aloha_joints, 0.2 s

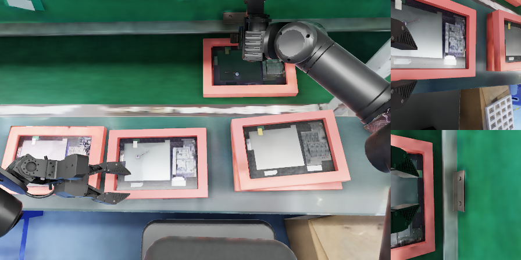R joints -77 -28 77 -71 -116 35 -56, 669 -114 133, 58 0 -82, 0 -100 0, 45. L joints 64 68 46 -138 23 20 -61, 236 227 102, 3 -62 -79, -100 -4 0, 49. Camera 149 1 852, 30 5 -95, 2 -100 -4
[1.119, 1.178, 0.804, -2.413, 0.405, 0.343, -1.057, 0.46, -1.341, -0.490, 1.342, -1.247, -2.031, 0.607, -0.977, 0.42]

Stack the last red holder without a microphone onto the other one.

[1.097, 1.233, 0.768, -2.464, 0.453, 0.417, -0.983, 0.46, -1.341, -0.488, 1.342, -1.245, -2.031, 0.607, -0.975, 0.41]
